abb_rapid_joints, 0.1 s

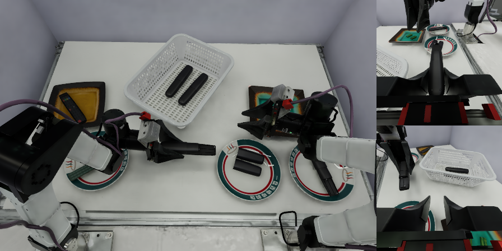R joints -4 92 31 39 -70 -23, 331 -171 127, 37 92 -14, 93 -37 3, 36. L joints -23 113 31 72 71 9, 252 20 90, -9 -99 -5, -100 9 1, 35. Camera 1 5 707, 47 -1 -88, -2 -100 1
T_ROB_R: MoveAbsJ [-3.9,91.9,30.7,39.1,-70.0,-23.1], vmax, fine, tool0;
T_ROB_R: g_MoveTo 36.2;
T_ROB_L: MoveAbsJ [-23.2,112.8,31.3,71.5,71.2,9.3], vmax, fine, tool0;
T_ROB_L: g_MoveTo 35.2;

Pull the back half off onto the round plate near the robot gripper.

T_ROB_R: MoveAbsJ [1.1,89.3,28.2,42.0,-68.4,-19.2], vmax, fine, tool0;
T_ROB_R: g_MoveTo 35.6;
T_ROB_L: g_MoveTo 0.0;
